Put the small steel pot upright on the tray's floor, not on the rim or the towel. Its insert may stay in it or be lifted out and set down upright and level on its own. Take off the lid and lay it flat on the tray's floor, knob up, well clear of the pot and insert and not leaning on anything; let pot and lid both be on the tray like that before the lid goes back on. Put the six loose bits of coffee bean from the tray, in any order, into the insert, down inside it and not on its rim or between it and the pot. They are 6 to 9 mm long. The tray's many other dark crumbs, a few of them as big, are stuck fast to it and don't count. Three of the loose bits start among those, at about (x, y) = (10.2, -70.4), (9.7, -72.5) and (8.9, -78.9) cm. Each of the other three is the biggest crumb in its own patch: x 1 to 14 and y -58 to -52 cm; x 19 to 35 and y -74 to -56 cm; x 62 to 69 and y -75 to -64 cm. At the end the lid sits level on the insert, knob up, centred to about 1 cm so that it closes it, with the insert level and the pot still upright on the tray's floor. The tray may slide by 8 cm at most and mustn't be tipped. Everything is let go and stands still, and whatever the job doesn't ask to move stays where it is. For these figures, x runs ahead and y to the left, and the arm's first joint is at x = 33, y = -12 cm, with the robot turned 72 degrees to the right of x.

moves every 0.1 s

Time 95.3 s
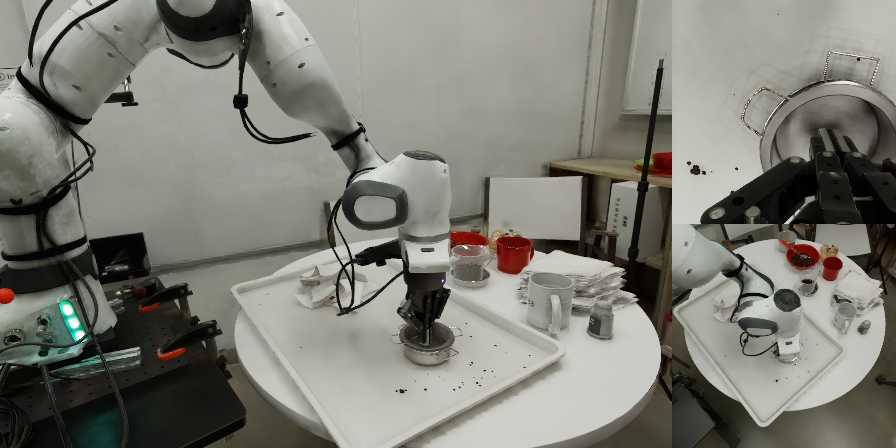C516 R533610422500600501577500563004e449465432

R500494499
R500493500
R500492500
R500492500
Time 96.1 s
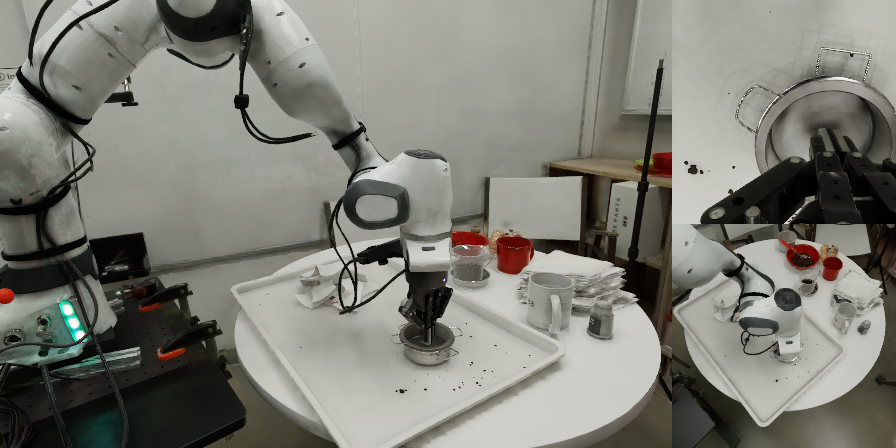C516 R534609423500600501579499562004e449465431

R496496499
R495498499
R494499499
R494500499
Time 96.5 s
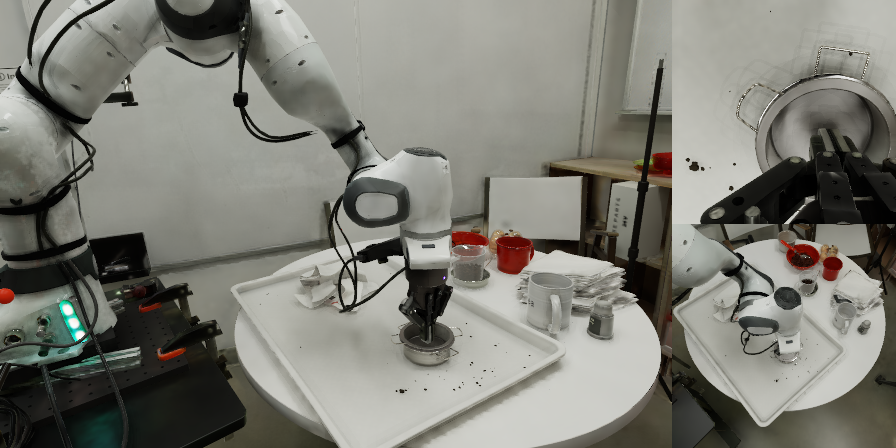C516 R534608422500600500579499562004e448464431

R496500499
R497499500
hold
hold
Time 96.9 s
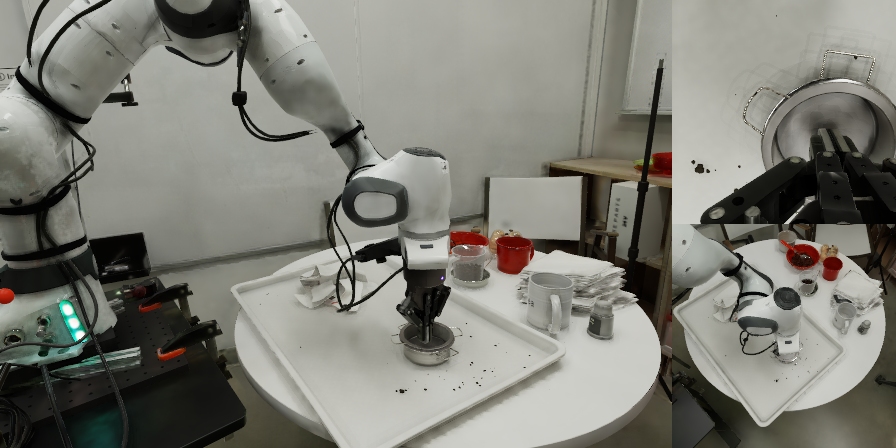C516 R533608422500600501579500562004e448464431

hold
hold
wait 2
R501500500499500500517
R501500500499500500517
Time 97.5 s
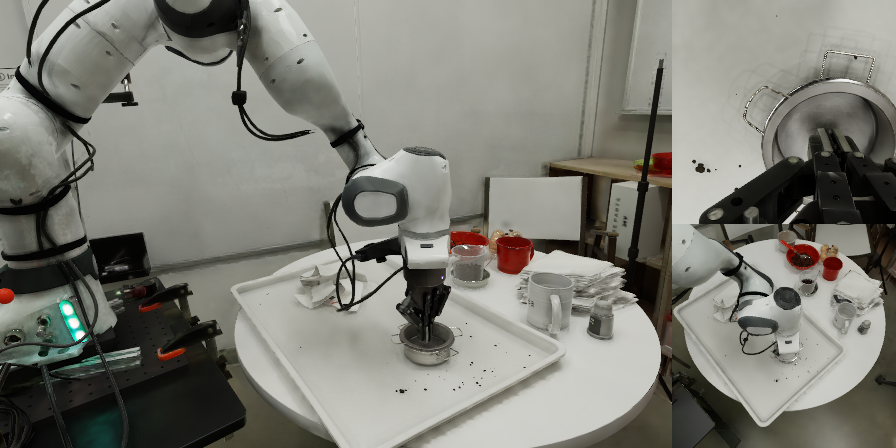C516 R533608422499600500579500562011e448463431

R501493500499500500515
R501486500500500500505
R499471504
R498458507
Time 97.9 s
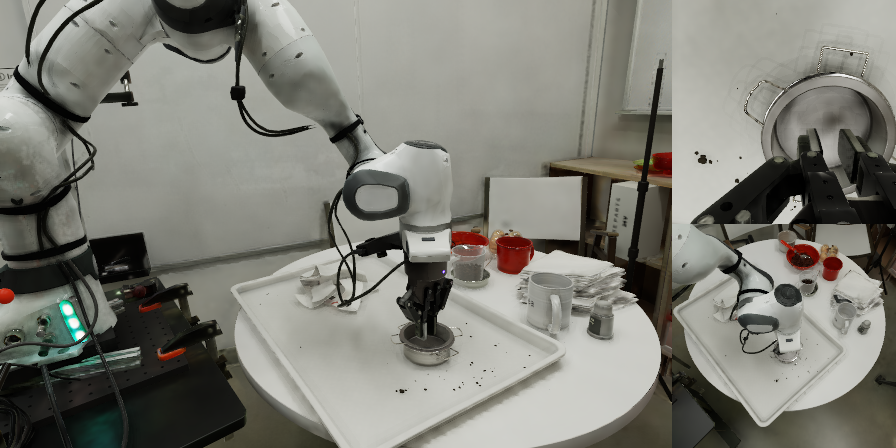C516 R534604422499600500578501562021e446461432

R492459521
R487465533
R483474541
R482485545
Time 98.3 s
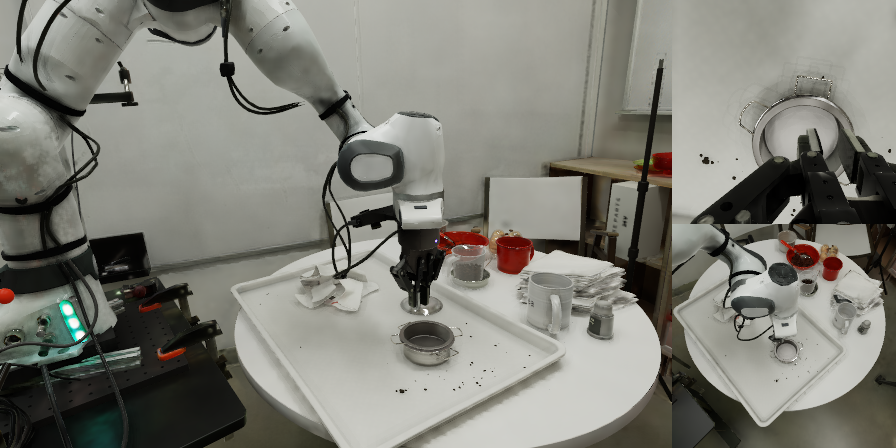C516 R531593432499600501578500562021e441454434

R482492545
R483495544
R489497530
R490497529
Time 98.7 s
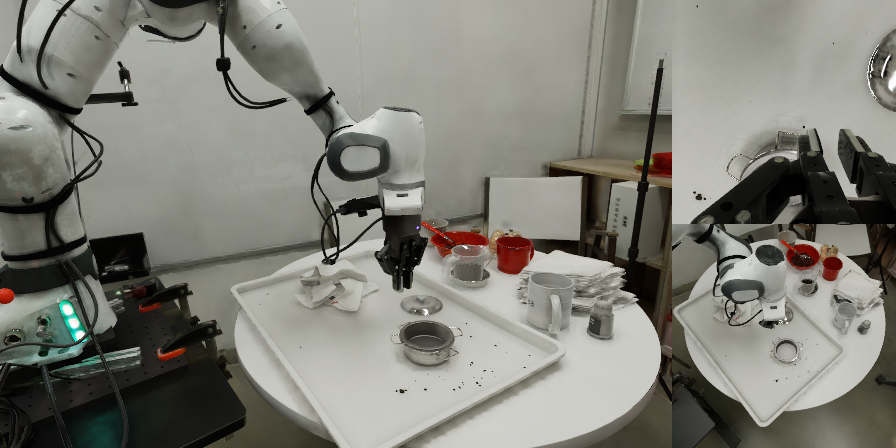C516 R526592445498600501578501562021e437452440

R491496531
R490495537
R492496531
R491496534
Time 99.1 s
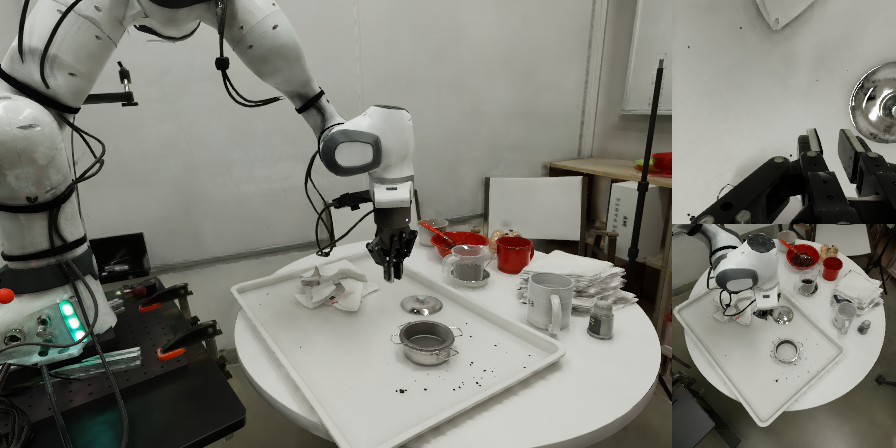C516 R522591456499600500578501562021e434451443

R490496535
R489496540
R492496532
R491496534
